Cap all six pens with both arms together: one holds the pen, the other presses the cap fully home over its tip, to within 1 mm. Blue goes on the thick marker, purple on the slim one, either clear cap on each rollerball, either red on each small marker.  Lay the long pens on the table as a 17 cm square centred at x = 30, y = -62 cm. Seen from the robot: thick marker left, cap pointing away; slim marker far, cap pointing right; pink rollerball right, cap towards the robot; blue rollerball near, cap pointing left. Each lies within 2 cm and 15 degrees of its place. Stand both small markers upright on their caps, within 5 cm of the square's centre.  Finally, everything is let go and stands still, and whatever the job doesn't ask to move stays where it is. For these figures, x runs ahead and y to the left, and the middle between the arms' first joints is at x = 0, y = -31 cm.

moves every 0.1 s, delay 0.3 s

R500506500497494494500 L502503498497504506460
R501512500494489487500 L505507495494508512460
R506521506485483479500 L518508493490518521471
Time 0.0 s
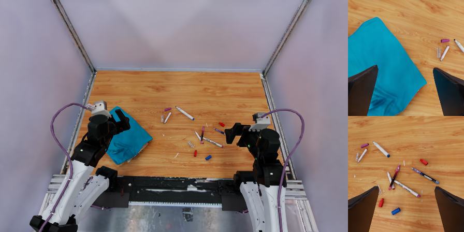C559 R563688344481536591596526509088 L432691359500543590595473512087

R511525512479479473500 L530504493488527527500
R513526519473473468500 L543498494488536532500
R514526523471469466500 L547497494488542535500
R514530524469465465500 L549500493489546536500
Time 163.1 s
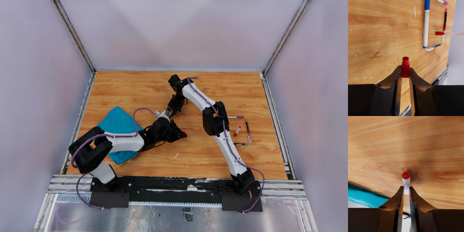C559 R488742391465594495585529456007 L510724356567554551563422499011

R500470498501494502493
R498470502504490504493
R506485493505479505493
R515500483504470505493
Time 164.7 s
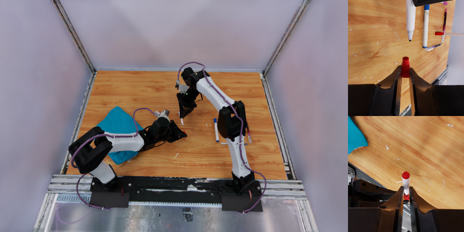C559 R505719377455588486583547530007 L510724356567553551563422499011

R495503498499499504493
R495503498499499504493
R496503497498499503493
R495503496498499503493
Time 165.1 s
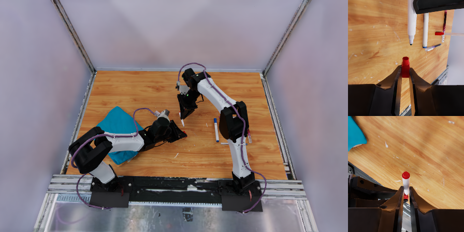C559 R506719376454588487582547531007 L510724356567553551563422499011

R497503497498500503493
R498503498
R499501499
R498499500
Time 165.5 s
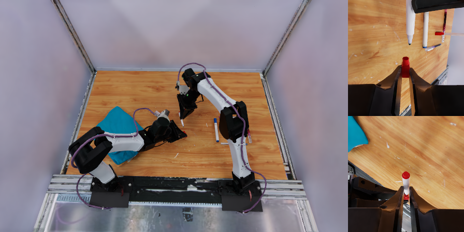C559 R505719376453587487582549532007 L510724356567553551563422499011

hold
hold
hold
hold
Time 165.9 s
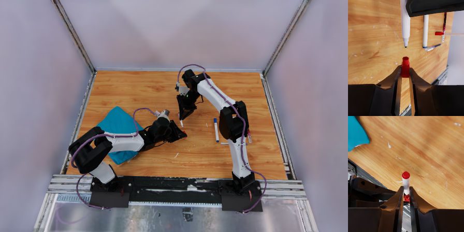C559 R504720375452586486581550531007 L510724356567553551563422499011

L499500502
L498499505500501500490
L497498509
L497497511
L499499507
L500503501
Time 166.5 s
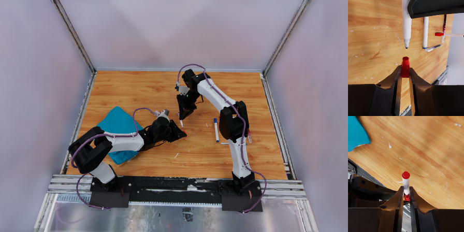C559 R504719375451586486580551531007 L509724357567553552563422499011

L500506497499502502490
L500507497
L500507497
L500507497
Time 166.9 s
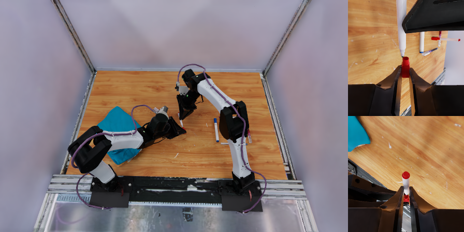C559 R504719375451586486580551531007 L509722360568552553562421498011

L500507497
L500506498
L500506498
L500505498
L500505499
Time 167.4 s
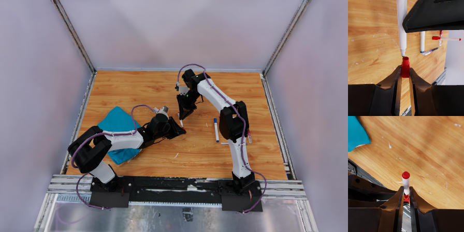C559 R504719375451586486580551531007 L509722360567552552562422498011

L500504499
L500503500
hold
hold
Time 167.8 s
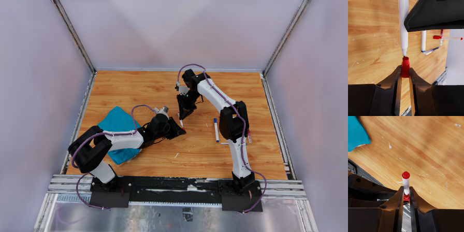C559 R504719375451586486580551531007 L508723359567553552563422498011

hold
hold
L500499501
L500499502
L501499502
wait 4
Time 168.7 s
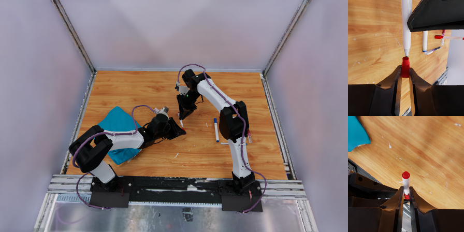C559 R504719375451586486580551531007 L509723359567553551563422498011

hold
hold
hold
hold
hold
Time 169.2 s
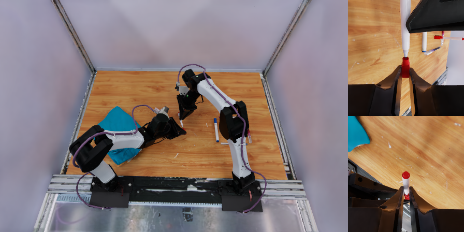C559 R504719375451586486581550531007 L509723359567553551563422498011

L499500501
L498499502
L498499503
L498499505
L498498506
L498498506
L498499504
L498500503
L498500502
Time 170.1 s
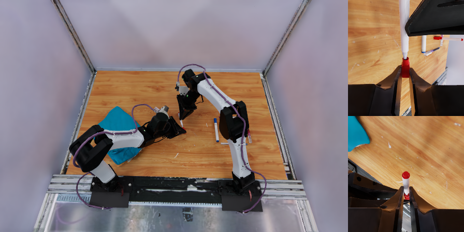C559 R504719375452586486581550531007 L509723360567553551563422498011

L499500502
hold
hold
hold
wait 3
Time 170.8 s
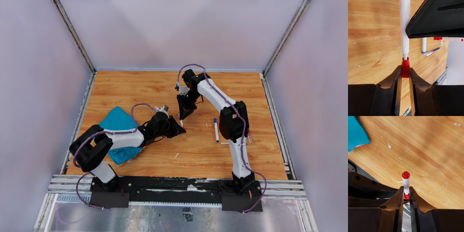C559 R504720375452586486581550531007 L508723361568553551563422498011

hold
L499500502
L498499504
R500500499 L498499506
R501500498 L498498508
R501500496499499499494 L498497508501499500490
R502499494498499499494 L498494510502497499490
R502499494497499499494 L498492511503496499490
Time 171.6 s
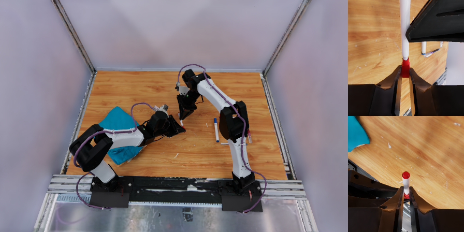C559 R504720375452586486581550531007 L508723362568553551563422498011

R503499493497499498494 L498491512504496499490
R503499493497499499494 L498491512504496499490
R503499493497499499494 L498490512504496499490
R504499494497500499494 L498491512503495498490
R503499493497499499494 L498490512503495498490
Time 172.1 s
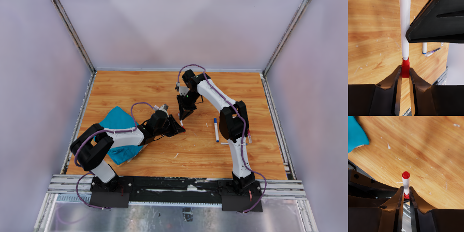C559 R504720376452586486581550531007 L508723362568554550563422498011

R503499493497499499494 L498491512503495498490
R503499493497499499494 L498491512503495498490
R503499493497500498494 L498491511503496498490
R503499493497499499494 L498491511503496498490
R503499493497499499494 L498491510503496498490
R504499494497500499494 L499492509503496499490
R502500495 L499494507503497499490
R502500495 L499494507503497499490
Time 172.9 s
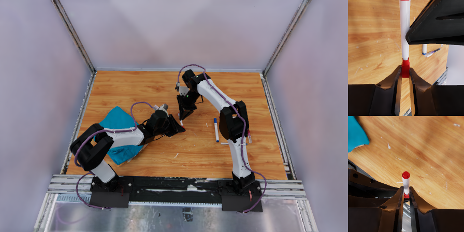C559 R504720375452586486581550531007 L508723363568554550563422498011

R502500495 L499495506502497499490
R502501495 L499495506502497499490
R502501495 L499495506502497499490
R502500495 L499495506503498500490
R502501495 L499495506503498500490
R502501495 L498496505503498500490
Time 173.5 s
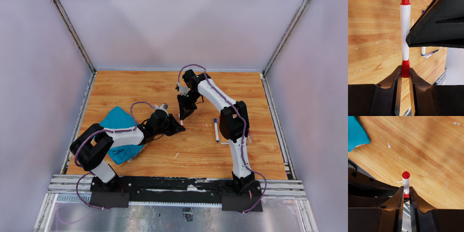C559 R505720375451586486581551530007 L508722363568553551562422499011

R502501495 L499496505502498500490
R502501495 L499496505502498500490
R501501495498499498494 L498496505502498500490
R501502495497499498494 L498497505502498500490
R501502495497499498494 L498497505
R501502495497499498494 L498497505
R501502495497499498494 L498497505
R502502495497500498494 L498497505502498500490
R501502495497500498494 L498497505
R501502495497500498494 L498497505
R501501498499500499494 L499499501501499500490
R500501501500500500494 L499501498500500501490
L499501498500500501520
L499501498500500501520
L499502498500500501518
R493501513506500503494 L503508482495507501500
R493501513506500502494 L501508474494507502500
R495502512506500501494 L497508469493507502500
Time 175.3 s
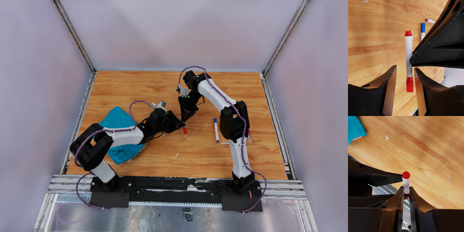C559 R507719372454587481582550528007 L506720368564551558562422499029

R499499520509502497494 L492504458493508502500
R503497528512503494494 L487506448492508503500
R512487543523508488494 L487514444490510504500
R518478558534512485494 L491520443489512505500
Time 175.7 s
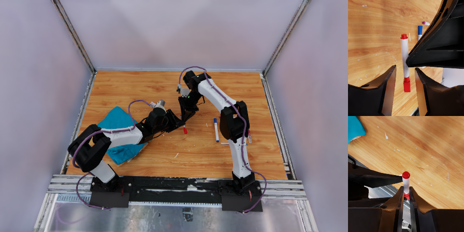C559 R507719371455587480582549528007 L506717369564548560561421498030

R535472552542519479494 L495529453487512506500
R547459544550524477494 L497536459486511508500
R556454535556529477494 L499538463486511508500
R557453535560533478494 L500537464487511508500
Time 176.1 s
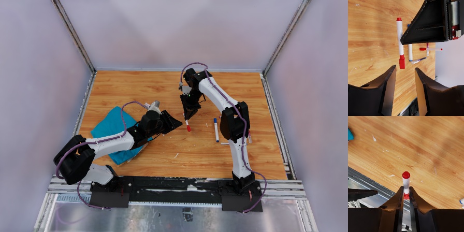C559 R513718375466594490589535529007 L502708363565542563558418495030

R556462539562537482494 L501536464487512507500
R556468542563541485494 L501535465488512507500
R556472542564544489494 L501531468488511506500
R555469540567545493494 L502521476491509504500
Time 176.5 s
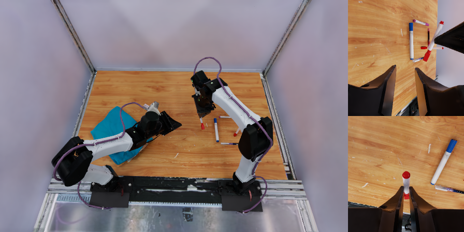C559 R531707372494595531598500519007 L501709362564544563559419496030

R554471536568545497500 L504511483494507501500
R555474529567545499500 L504505489496505500500
R550480524561542502500 L503503494498503499500
R500500500500500500500 L500500500500500500500
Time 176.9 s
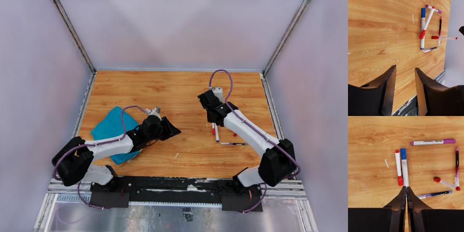C559 R549708371522576562597479490000 L500716356564552557563422499030

R500500500500500500500 L500500500500500500500
R493494503498497502500
R501498506506503501500
R499496510507503501500 L500499502
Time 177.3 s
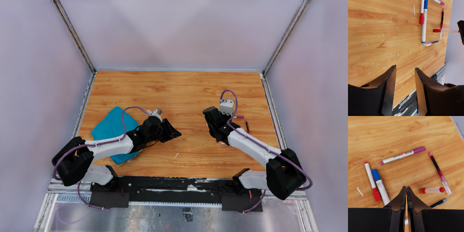C559 R564713370547547574588477458000 L501718353567554552563422499030

R496490515510503503500 L500499502
R495489516510503503500 L500499502
R495489516510503504500 L500499502
R493495511499499503536 L500499502
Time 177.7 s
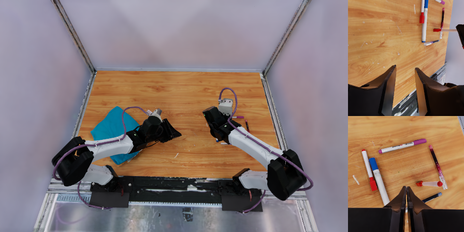C559 R563714367544555571590472466000 L501718353567554551563423499030

R491501505488495502536 L500499502
R486497510473492506530
R482490515463491510500
R478487527456492517500
R474492529451491522500
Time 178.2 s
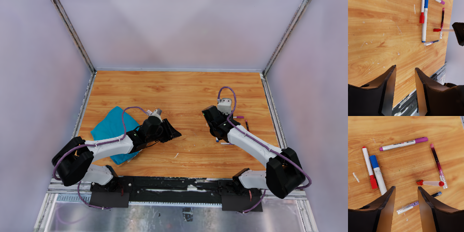C559 R562715367543560568590470470035 L501718353567554551563423499030

R474509534450493527500
R474521536451495531500
R477533536459498530500
R480538534468500528500
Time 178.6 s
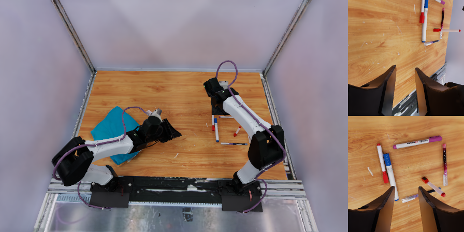C559 R557710380530586541595474484036 L501718353567554551563423499030

R484532518478500521500
R487522508486500516500
R490510498492499510500
R493501500497500507500
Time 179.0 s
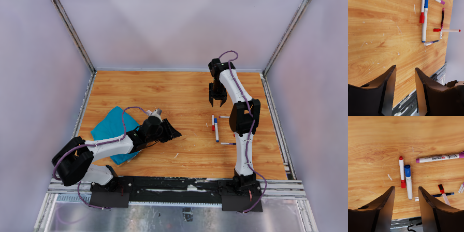C559 R554722397507600506599494489036 L501718353567554551563423499030

R494499503500500505500
R495500505501500504500
R496501506501500504500
R496501507502500504500
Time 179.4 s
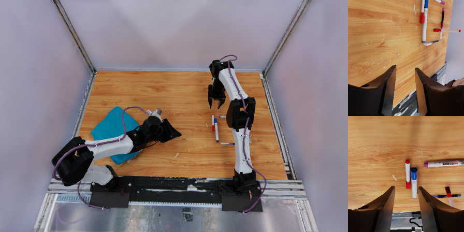C559 R552726396499600495599500489036 L501718353567554551563423499030

R497501507502500504500
R498502506502500503500
R499501506
R499501506
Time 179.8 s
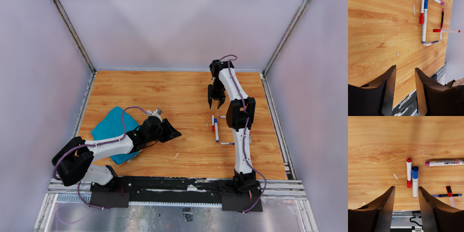C559 R551726396498600494599502489036 L501718353567554552563422499030

R499501504
R500501503
hold
hold
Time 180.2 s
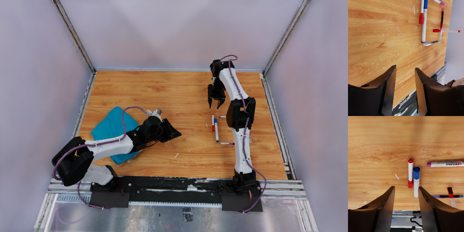C559 R551726396496600495599504489036 L501718353567554552563422499030

hold
hold
R501500498
R501500498
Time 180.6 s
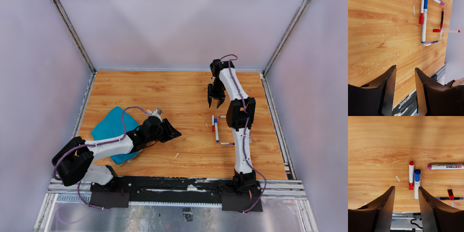C559 R551726398495600496599504489036 L501718353567554552563422499030

R501500498
R501500498
R501500498
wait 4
R500503499499500499488
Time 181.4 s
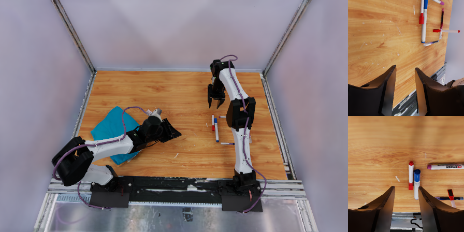C559 R551726397495600496599504489036 L501718353567554552563422499030

R500508499499500499488
R500519496497500499491
R500528494495499498500
R500529496496499498500
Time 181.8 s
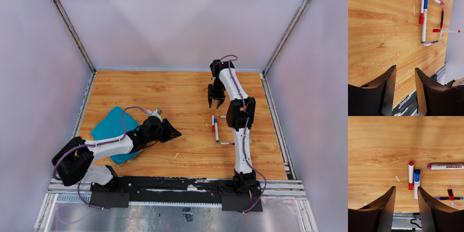C559 R551727397495600495599504489029 L501718353567554552563422499030

R499526500
R499526501499499499500
R499525501
R499520502
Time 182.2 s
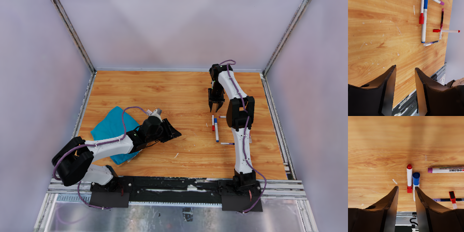C559 R551733394496599490599503489024 L501718353567554552563422499030

R499517502499499499500
R499513502
R499510502
R498508502
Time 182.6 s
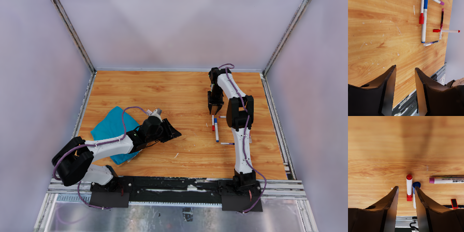C559 R551738394496599489599502489024 L501718353567554552563422499030

R498506503
R499506502
R499506502
R499506502
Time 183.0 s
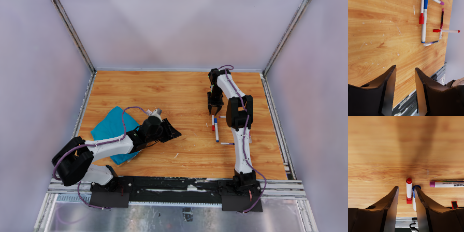C559 R551740394497599488599502490024 L501718353567554552563422499030

R499505502
R500503502
R500500503
R500497503
R500497503
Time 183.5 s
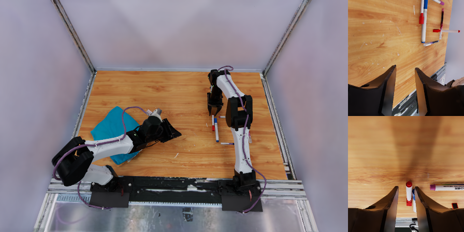C559 R552742394497599487599502490024 L501718353567554552563422499030

R500497502
R500497501
R499498501
hold
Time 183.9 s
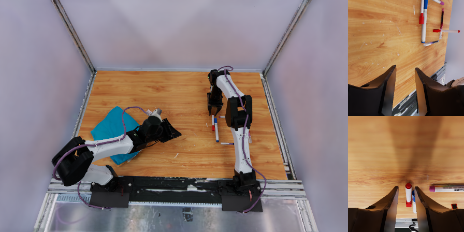C559 R552742394497599488599501490024 L501718353567554552563422499030

hold
R501500498
R501501497
R502502494499499499500
R502504490
R502503489
R502500490
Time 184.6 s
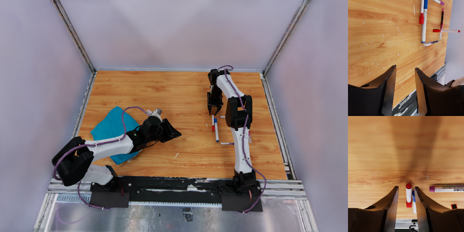C559 R552742395497599489599501490024 L501718353567554552563422499030

R501497494
R501497494
R501497494
R501497494
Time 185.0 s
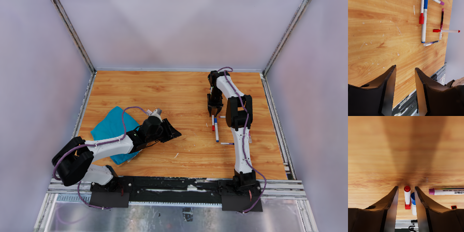C559 R552743393498599487600501490024 L501718353567554552563422499030

R501497495
R500497498
R499497500
R499497500
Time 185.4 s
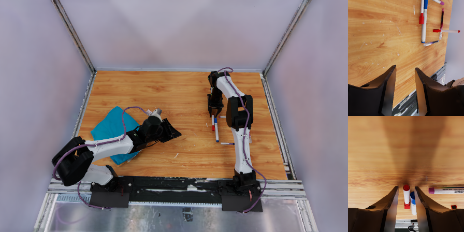C559 R553743392498599487600500490024 L501718353567554552563422499030

R499497500
R499497500
R499497501
R499498501
hold
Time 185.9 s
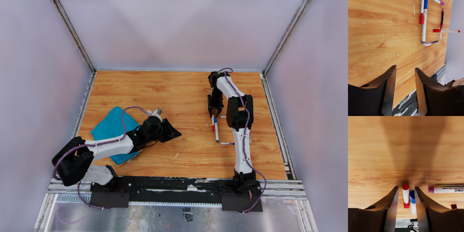C559 R553743392498599487600500490024 L501718353567554552563422499030

hold
hold
R499499501499500500476
R499499501499500500476
R500499501499500500486
